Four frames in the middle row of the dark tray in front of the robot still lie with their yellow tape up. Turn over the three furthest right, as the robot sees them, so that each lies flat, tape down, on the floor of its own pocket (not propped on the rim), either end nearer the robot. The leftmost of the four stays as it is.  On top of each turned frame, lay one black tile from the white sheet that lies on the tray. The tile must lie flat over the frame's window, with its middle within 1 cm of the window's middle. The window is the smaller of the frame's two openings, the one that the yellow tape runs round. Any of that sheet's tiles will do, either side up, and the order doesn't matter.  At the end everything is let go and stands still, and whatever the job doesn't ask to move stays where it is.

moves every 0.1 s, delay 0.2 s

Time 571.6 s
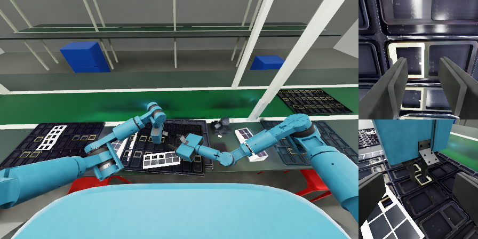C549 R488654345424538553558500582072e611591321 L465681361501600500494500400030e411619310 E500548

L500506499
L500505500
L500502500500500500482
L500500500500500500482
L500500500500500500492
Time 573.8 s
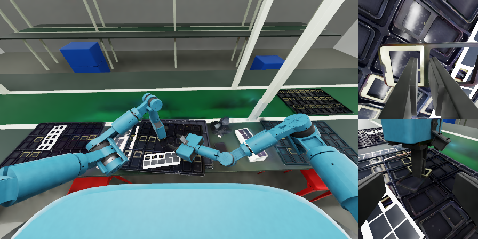C549 R488654345424538553558500582072e611591321 L470672357515598484547479415011e414615312 E500548

L506489497494484497500
L506489497494483497500
L506489497494483497500e492501500
L506490497494483497500e490501501
L502495499497491498500
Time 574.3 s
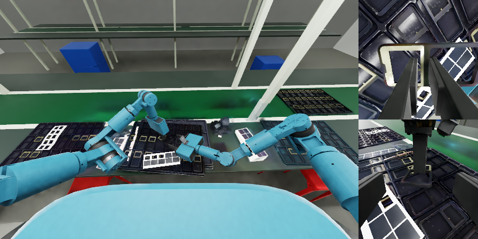C549 R488654345424538553558500582072e611591321 L474666355527594480570467437011e412615312 E500548

hold
hold
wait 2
R497502502500500500495 L502497496
R494505504500500500495 L505495491501500501500
R492506505e501519492 L505496493
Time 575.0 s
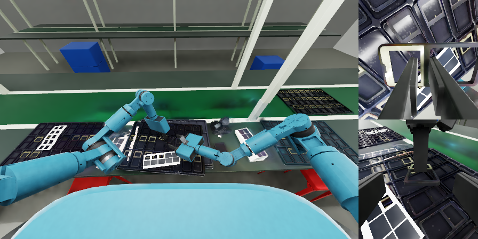C549 R488655345424538553558500582071e611592320 L475663355531593479576463446011e410615312 E500548

R491506505e504524489 L505497496e493497503
R493508505 L503498498e490495505
R493507506 L498499501
R495503503e503516491
R498501500500500500473e506515491
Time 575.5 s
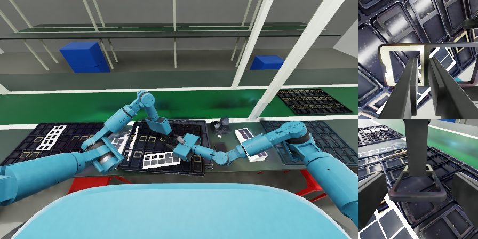C549 R484658348424538553558500582068e611599317 L477662352530593480576463446011e409615312 E500548

R501501500499500500473
R501499501500500500485
R500499500500500500494
R500500499500500500494
R500500500500500500494
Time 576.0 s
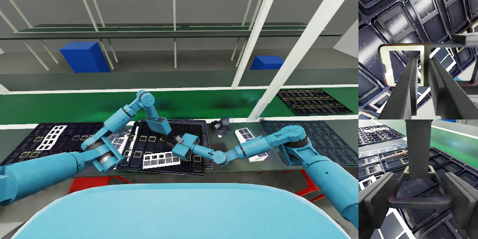C549 R483659348424538553557500582048e611603315 L477662352530593480576463446011e409615313 E500548

R500500500500500500504 L500500500500500500514
L500499500500500500513
Re506514490 L499495500500500500507e490494505
Re508518488 L497492501e488491507
L495492503
L497492503
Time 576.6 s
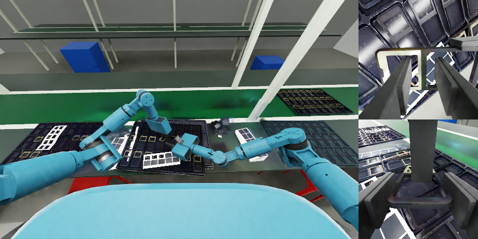C549 R482658347424537553557500582048e612605314 L477661352531593479576463446024e407614314 E500548

L499495502
R500499500485508511500e510530477 L499496501
R500499500471515521500e511541467 L498495501e492494504
R501502499476512516500 L499495501e492493505
R501501500478511515500 L498495501
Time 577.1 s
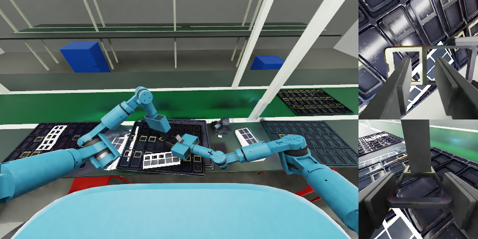C549 R482658347424537553562519576048e614612309 L476658353531593480576463446024e406611315 E500548

R501500500473513519500 L498496501
R501501499475512517500 L498496502
R501500501476512517500 L499496501
R501500501475512518500 L499496500
R501501500476512517500 L499497501
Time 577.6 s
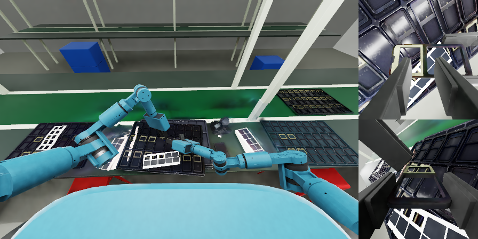C549 R483658348424538553562568540048e616623298 L475656353530593480576463446024e404609317 E500548

R501500500486508510500 L499498501e494495503
R501501499486507510500 L499498500e493495503
R501501500480510514500 L498497501
R502500501478511515500 L499497501
R501500500483508513500 L500498501
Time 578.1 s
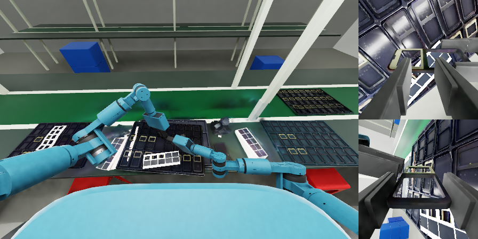C549 R483658348424537553547588505048e615631290 L475655353530593480576463446024e402607318 E500548

R502501500481509514500 L500498500
R502501500476512516500 L499497500
R501500501475513518500 L499497501
R501500500485508511500
R502501500481510513500 L500499500
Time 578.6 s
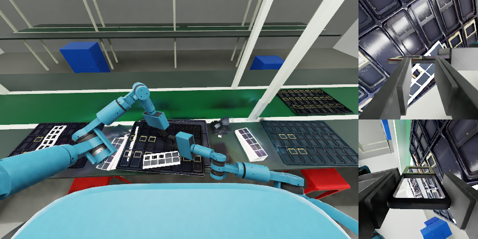C549 R483658348424538553514589457048e611638281 L474654354531593480576463446024e402607319 E500548

R502501501470515521500 L499498500e494496502
R501501499476511517500 L499498500e494495503
R502501500474513518500 L499498501
R503501501465518525500 L500498501
R501501499461519528500 L499498500
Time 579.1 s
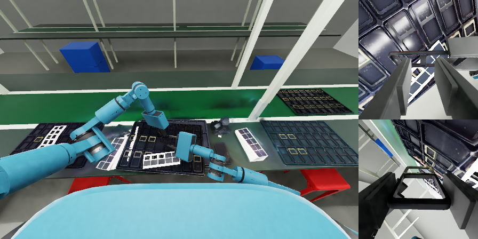C549 R482659347424538552483566427048e606644272 L474653354530593480576463446024e400605319 E500548

R502501500461520527500
R502501500478512515500
R502502500495503504500
R504502501e505500500
R504502501
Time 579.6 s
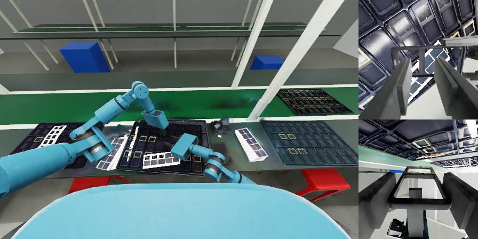C549 R481658347424537553443499418048e593650257 L474652354531593480576463446024e400605320 E500548

R504502501
R503502501
R502502501
hold
hold
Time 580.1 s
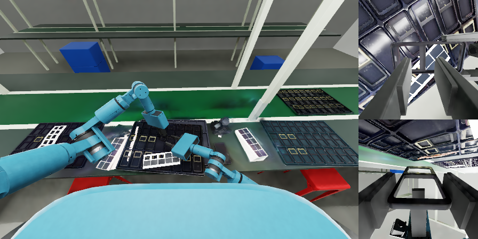C549 R482658348424537553442499418048e594650258 L474652354531593480576463446024e400605320 E500548

hold
L502505499
L504510498498500500500
L504511497
L504512496498500500500
L502507497
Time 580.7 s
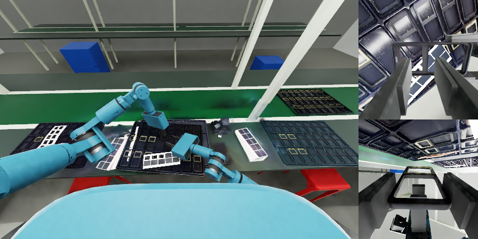C549 R482658348424537553442499418048e594650258 L474654354530593479576463447024e401605319 E500548

L502506498
L503509498
L502507498499500500500
L501505498
L502505498
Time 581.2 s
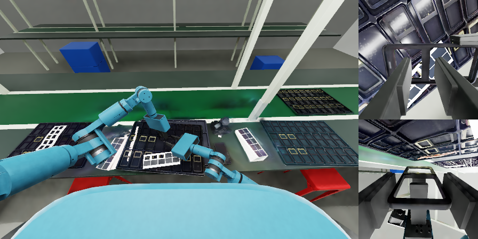C549 R482658348424537553442499418048e594650258 L475659353530593477576462448024e402607318 E500548

L502505498
L502504499e499498501
L501502499500500500484e499497502
L500500499500501501484
L500500500500500500493
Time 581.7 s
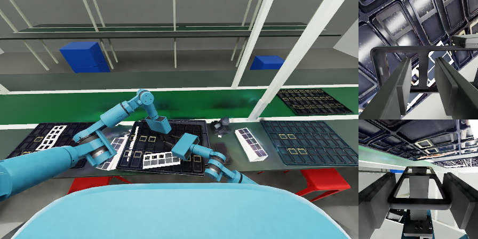C549 R482658348424537553442499418048e594650258 L477662352531592476576461448024e403608318 E500548

hold
hold
hold
R500499500500500500520
R500499500500500500520
R500499500500500500511
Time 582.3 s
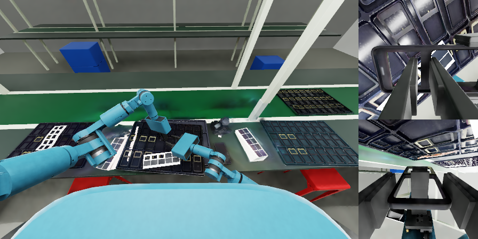C549 R482658348424537553442499418052e594650258 L477662352530592477576462448011e402608318 E500548

hold
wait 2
R503497497 L497497502
R506494495 L495494504
R508493495 L494493504
R508493495 L494493504
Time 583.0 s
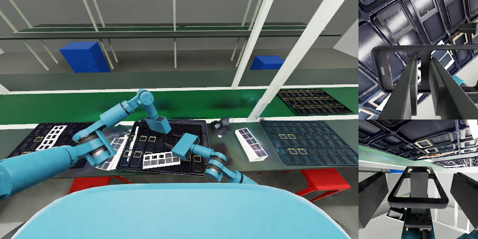C549 R483657347424537553443499418067e594650257 L476661352530592476576462448011e402608318 E500548

R508493494 L494493504
R508493494 L494492504
R505496497 L497495503
L499499501
hold
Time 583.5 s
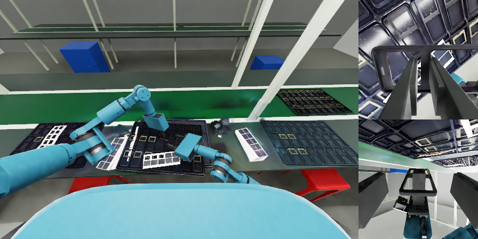C549 R487654344424537553443500418067e598651256 L473658354531592477576462448011e400605319 E500548

hold
L499501501501502501500e502499500
L498504501503505501500e503501499
L497509501505509501500e503505497
L495514502507514501500e504507496
L494518502508518502500e506509494
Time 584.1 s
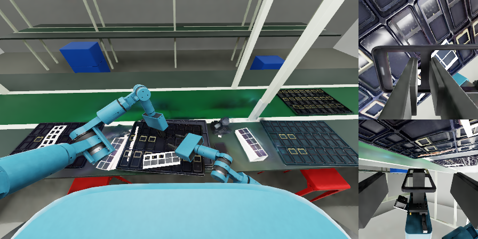C549 R487654344424537553443500418067e598651256 L472658355529593478575463445011e400605319 E500548

L493519503509520503500e507511493
L493519503510522503500e507512492
L492520502510524503500e506513491
L492519502509525504500e507513491
L492518503508524505500e508512491
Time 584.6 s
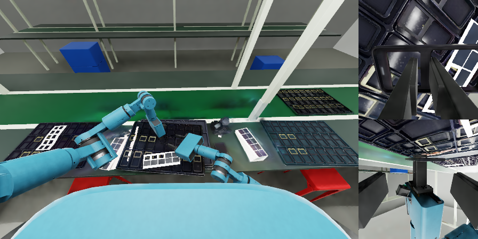C549 R487654344424537553443500418067e598651256 L468668357517598487548480414011e404611316 E500548

L493516502508523505500e508512491
L494513502507522504500e506511491
L495511501505519504500e506509492
L496508501504516504500e506507494
L498506501503512503500e504505495
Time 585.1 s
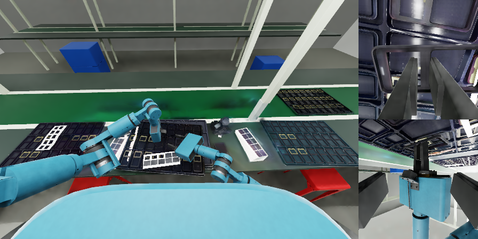C549 R487654344424537553443500418067e598651256 L464677359505600497507497400011e407617312 E500548

L499503501502507502500e502503497
Le501501499
hold
hold
hold
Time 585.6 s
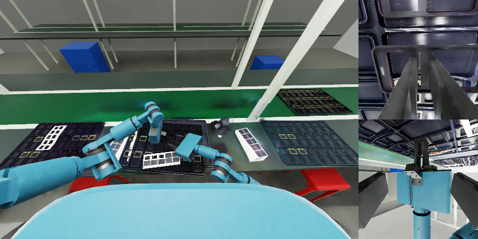C549 R487654344424537553443500418067e598651256 L463679360500600501492501400011e409619310 E500548

hold
L501504499
L502509498
L502511498500500499500
L501510499
L500507499
L500506499
L500505500
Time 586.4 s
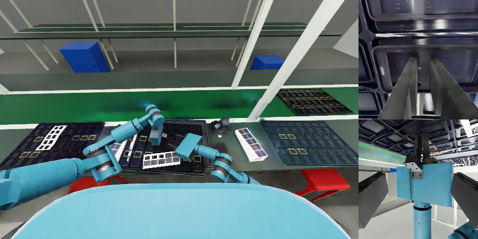C549 R487654344424537553443500418067e598651256 L464683359501600501492501400011e409621308 E500548

L500504500
L500501500500500500513
L500500500500500500513
L500494500500500500507
L499488500
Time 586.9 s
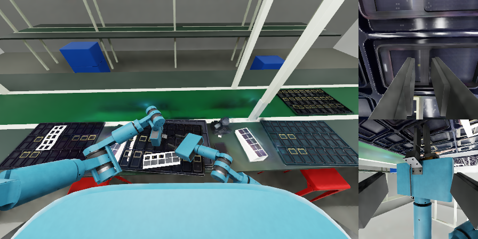C549 R487654344424537553443500418067e598651256 L464685359501600501492501400020e409621308 E500548

L495488502
L491490503
L489492503
L489492503500501500500
L488492502
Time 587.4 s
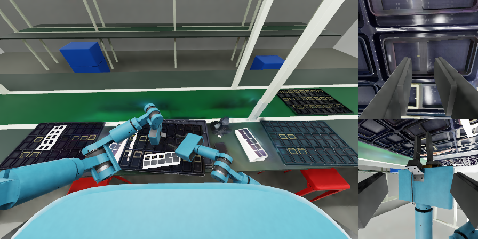C549 R487654344424537553443500418067e598651256 L462680359501600501491501400023e407621309 E500548

L488492502
L488493503
L488493503500501500500
L488492503
L489492503
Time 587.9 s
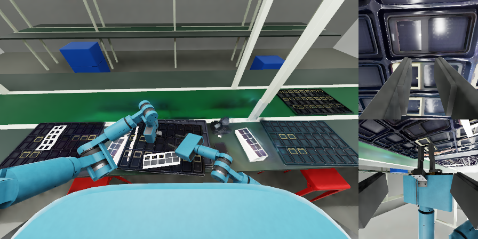C549 R487654344424537553443500418067e598651256 L456677360501600500490501401023e403620310 E500548

L489492503500501501500
L488493503
L493496502
L498499501
hold
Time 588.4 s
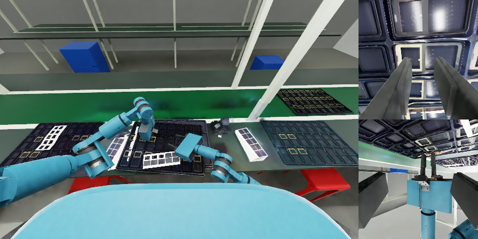C549 R487654344424537553443500418067e598651256 L450673361500600500488500401023e399618311 E500548

hold
L499504499
L499509499
L498512500
L498512500
L498512499
L499512499
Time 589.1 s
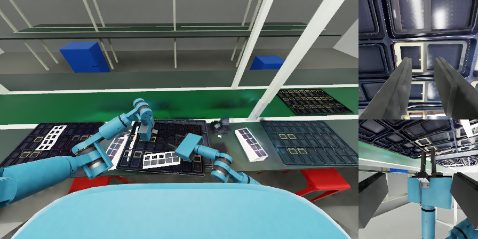C549 R487654344424537553443500418067e598651256 L450676362501600500489501401023e398619310 E500548

L499511499
L499511499
L499510500e503507494
L499508500e504506494
L501506499
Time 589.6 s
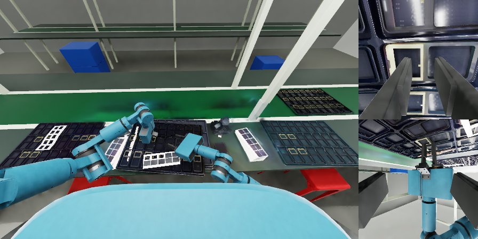C549 R487654344424537553443500418067e598651256 L449682362500600501489501401023e398621309 E500548

L500504500
L500502500500500500484
L500501500500500500484
L500500500500500500494
hold
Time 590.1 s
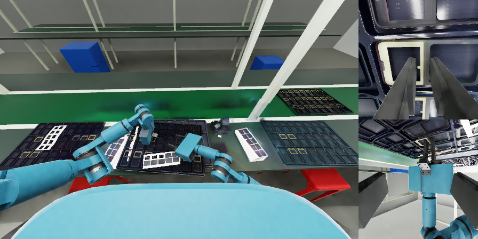C549 R487654344424537553443500418067e598651256 L448685361500600500489500401013e398623307 E500548

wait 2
L500494500
L500488500
L503487500
L506488499
L510491498
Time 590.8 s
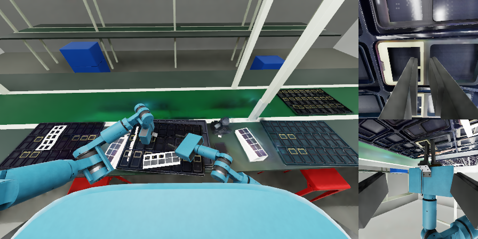C549 R487654344424537553443500418067e598651256 L448682361500600500488500401011e399623307 E500548

L513495498
L513495497499495499500
L512493497497490498500
L512492498495487498500
L512491498494485497500
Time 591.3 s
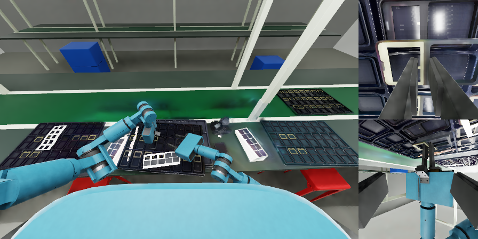C549 R487654344424537553443500418067e598651256 L454679360501600499494499400011e403621308 E500548

L513491497495484497500
L512491497495484498500
L512491497494485497500e503491507
L512491498494484497500e500490507
L510491499495484498500
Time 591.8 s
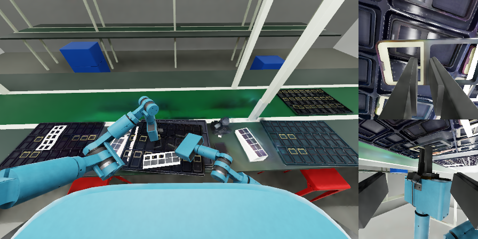C549 R487654344424537553443500418067e598651256 L459675358506599491519490402011e410619309 E500548

L511491498495484497500
L512491497495484497500
L512492497494485498500e500494504
L512492498494485497500e497493505
L510491499495484498500
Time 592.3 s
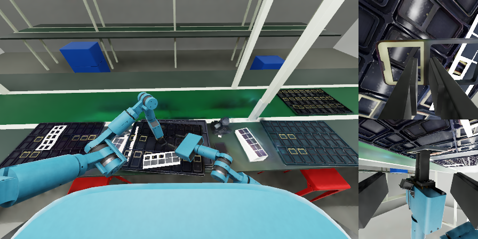C549 R487654344424537553443500418067e598651256 L467670356517597483549477416011e412617311 E500548

L511491498495484498500
L512491497495484497500
L512492497494484497500e495499501
L512492497494485497500e493498502
L504495500498492499500
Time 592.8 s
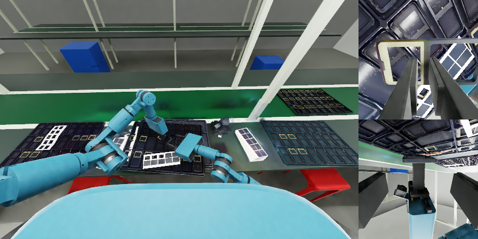C549 R487654344424537553443500418067e598651256 L473665355527594479570466438011e413616311 E500548

hold
hold
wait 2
R497502503 L498497496
R493505505 L496494493500500501500
R492507505 L499493493
